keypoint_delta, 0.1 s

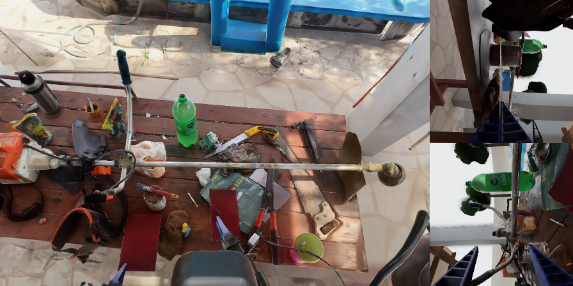R 27 1095 280, -38 0 92, 0 100 0, 67. L -333 1211 138, 30 1 95, -6 -100 3, 2. Camera 1254, 1 87 49, 100 -1 0

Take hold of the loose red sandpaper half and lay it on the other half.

R500500500500504500500495500 L528485496499502501498493501
